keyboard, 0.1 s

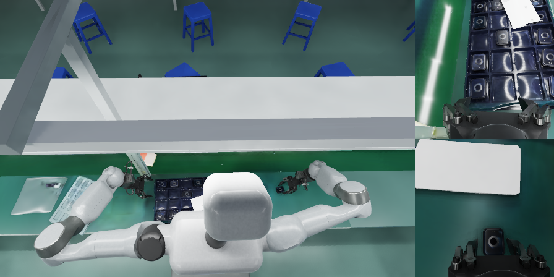R 481 1439 439, -40 91 -9, -21 0 98, 54. L -297 1309 404, 50 86 10, 4 10 -99, 89. Camera 1456, 1 87 49, 100 -1 0

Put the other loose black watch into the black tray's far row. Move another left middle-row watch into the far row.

R> f1 x28
